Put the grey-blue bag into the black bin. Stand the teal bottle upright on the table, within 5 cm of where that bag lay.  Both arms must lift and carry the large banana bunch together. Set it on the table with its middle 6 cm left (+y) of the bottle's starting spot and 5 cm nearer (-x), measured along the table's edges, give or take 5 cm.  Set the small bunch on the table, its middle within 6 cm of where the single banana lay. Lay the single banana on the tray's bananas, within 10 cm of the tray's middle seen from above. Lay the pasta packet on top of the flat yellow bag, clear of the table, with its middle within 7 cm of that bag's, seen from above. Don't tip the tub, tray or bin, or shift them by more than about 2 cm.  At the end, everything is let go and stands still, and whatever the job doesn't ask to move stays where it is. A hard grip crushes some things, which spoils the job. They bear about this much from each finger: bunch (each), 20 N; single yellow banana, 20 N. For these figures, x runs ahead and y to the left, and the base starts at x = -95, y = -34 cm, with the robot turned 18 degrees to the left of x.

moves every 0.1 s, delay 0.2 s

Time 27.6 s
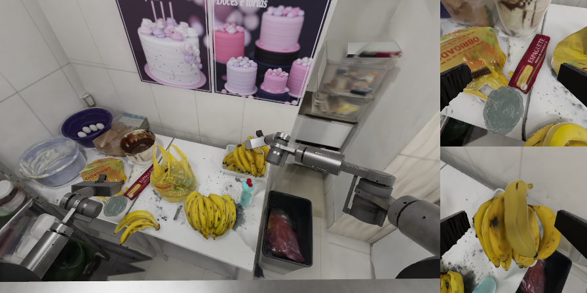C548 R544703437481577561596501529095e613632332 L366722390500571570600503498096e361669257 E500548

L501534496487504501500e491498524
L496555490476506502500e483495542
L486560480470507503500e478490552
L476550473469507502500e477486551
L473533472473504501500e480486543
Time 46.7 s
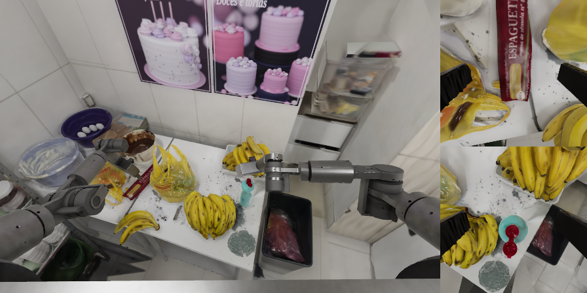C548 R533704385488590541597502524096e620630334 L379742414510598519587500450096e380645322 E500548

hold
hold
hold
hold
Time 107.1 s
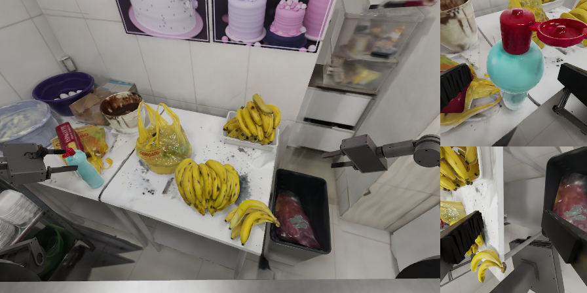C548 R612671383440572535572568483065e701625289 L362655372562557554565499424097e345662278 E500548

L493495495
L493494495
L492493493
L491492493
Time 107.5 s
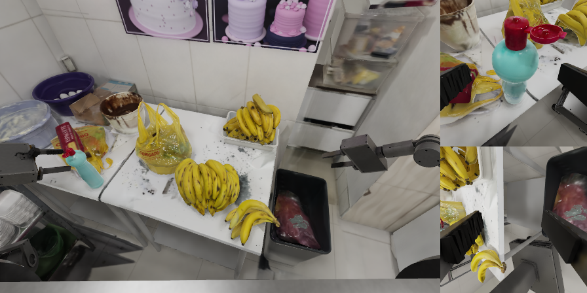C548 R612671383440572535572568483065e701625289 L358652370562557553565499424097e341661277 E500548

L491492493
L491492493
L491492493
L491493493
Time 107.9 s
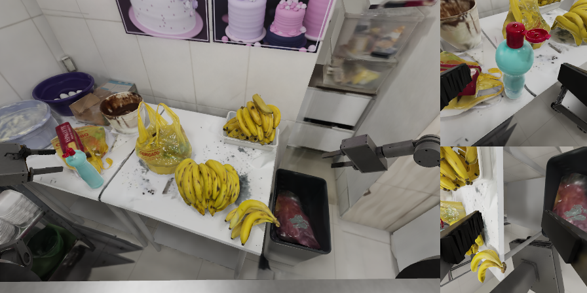C548 R612671383440572535572568483065e701625289 L355648366562557553565499424097e337660276 E500548

L494495495e490497494
L497498498e493498495
hold
hold
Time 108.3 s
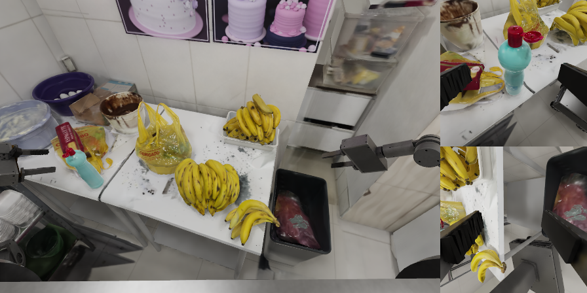C548 R612671383440572535572568483065e701625289 L352646364562557554566499424097e334659275 E500548

hold
R495503501500500501500e497505500
R481510501500500503500e488516502
R462518500500500504500e475529503
R444523497500500506500e462541504
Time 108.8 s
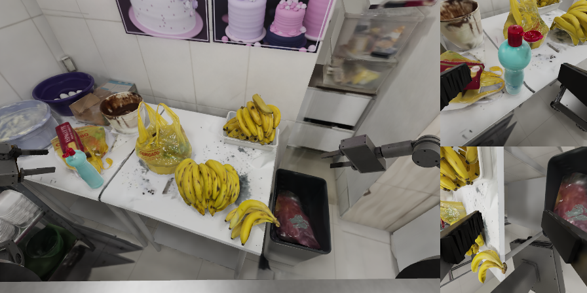C548 R608672383439571535570569483065e697630289 L352646364562557554566499424097e334659275 E500548

R429525494500499508500e451548501
R418525490499500509500e441550498
R410520486498500510500e433548494
R407513481499500510500e430543489
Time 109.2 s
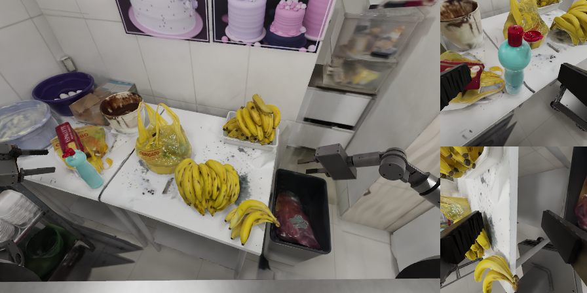C548 R584681382433565535564575483065e681644290 L352646364562557554566499424097e334659275 E500548

R410506479499501510500e430536485
R418500477498500510500e435528483
R430495479499500508500e444519484
R448494483499501506500e457512486
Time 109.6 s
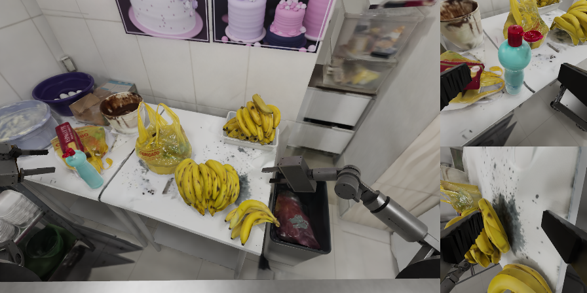C548 R542686373424554535551584481065e651662284 L352646364562557554566499424097e334659275 E500548

R469496489499500504500e474507491
R488498496e490502497
R498499499
hold
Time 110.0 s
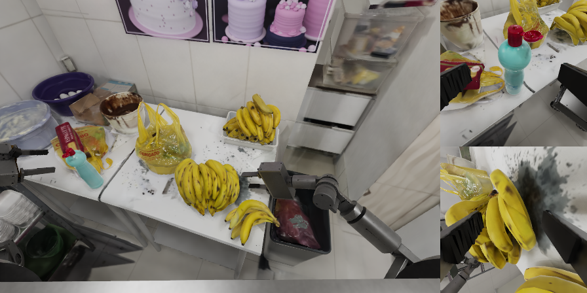C548 R528684368421550535546587480065e637666280 L352646364562557554566499424097e334658275 E500548

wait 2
L501494500503503502500e493497499
L505480501510511505500e476488496
L508467500517520507500e460477493
L510462497520523508500e453470492
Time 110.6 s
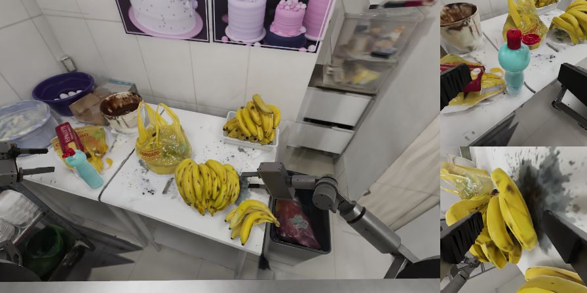C548 R528684368421550535546587480065e637666280 L353643364564556553562504421097e331657274 E500548

L510466496517520507500e458470492
L507479496510512504500e473478495
L502493498504504501500e490492497
hold
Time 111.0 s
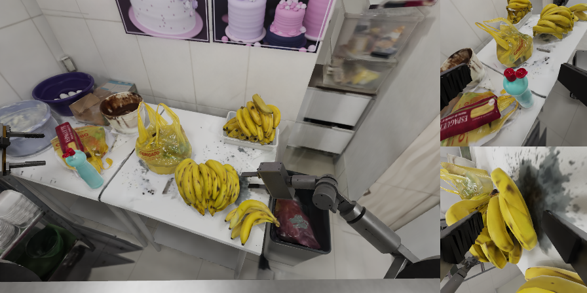C548 R528684368421550535546587480065e637666280 L358628363574549546533533411097e314646271 E500548

hold
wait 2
L502501501501501501500e499499501
L509503503503503501500e500499501
L517505505506506502500e501500501
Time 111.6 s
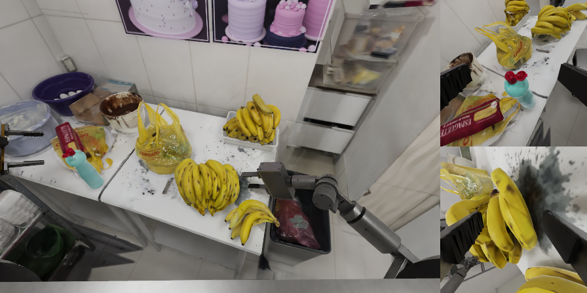C548 R528684368421550535546587480065e637666280 L358628363574549546532534412097e313644271 E500548

L526509507508509503500e502501502
L534512508510511503500e502501502
L540514507513512503500e503502501
L545517506515513504500e504503501
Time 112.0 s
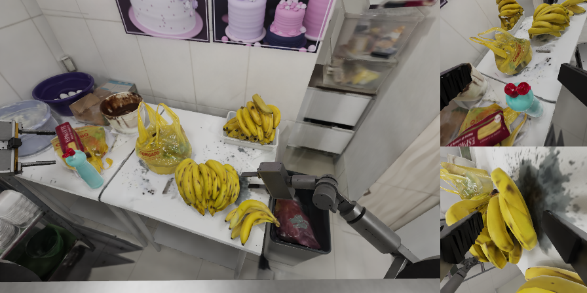C548 R528684368421550535546587480065e637666280 L367631366577547543521544413097e313645271 E500548

L549519504516514504500e505503502
L551520501516515503500e505503502
L553522498517515502500e505503502
L553523495517513502500e506504501
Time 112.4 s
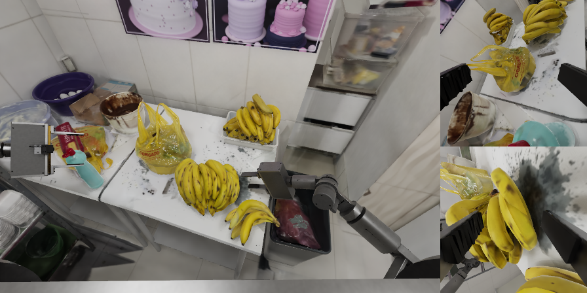C548 R528684368421550535546587480065e637666280 L390639369584541536498567426097e315646272 E500548

L552524492516512502500e506504501
L550523489516512501500e506503502
L545521488515511501500e506504501
L540519487514509501500e506504501
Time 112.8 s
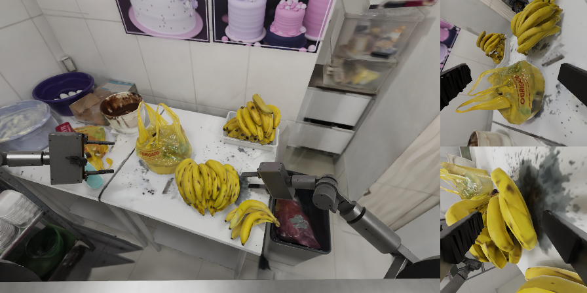C548 R528684368421550535546587480065e637666280 L412648366589535529484584448097e318647272 E500548

L535517487512507500500e505503500
L528515488509506500500e504502500
L520510491507504501500e503502501
L511506495504502500500e502501500
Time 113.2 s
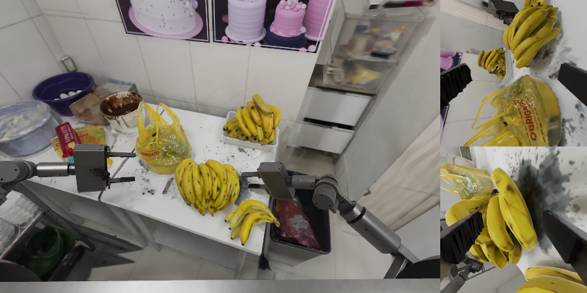C548 R528684368421550535546587480065e637666280 L428655361592530525478592467097e320648273 E500548

L504503498e501501500
hold
hold
hold
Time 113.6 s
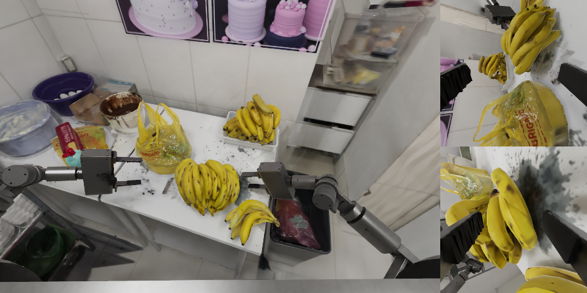C548 R528684368421550535546587480065e637666280 L430657360592530524478593471097e321649273 E500548

hold
L504504501501500500500e503502501
L514515505504502501500e512508504
L526527508508504501500e524514509
L535532509511504501500e531517510
L539533507511505501500e533517510
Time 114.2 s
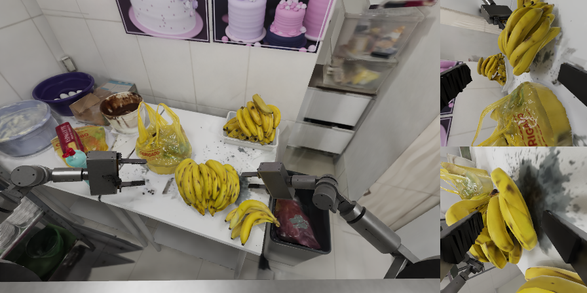C548 R528684368421550535546587480065e637666280 L436663362593529523476595478097e326652275 E500548

L536528503509505501500e529513510
L524517501506503501500e518508506
L509506500e507503502
hold
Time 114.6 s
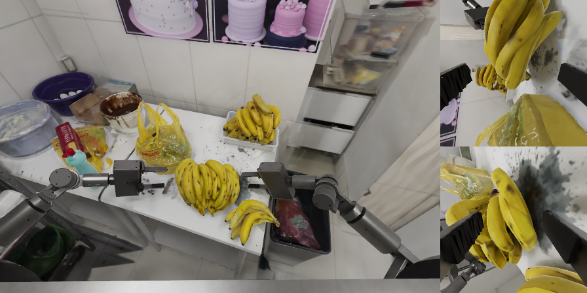C548 R528684368421550535546587480065e637666280 L450675364594528522473596493097e336657278 E500548

hold
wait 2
R496504503 L506502502
R491507506 L511504504
R489507506 L513504504
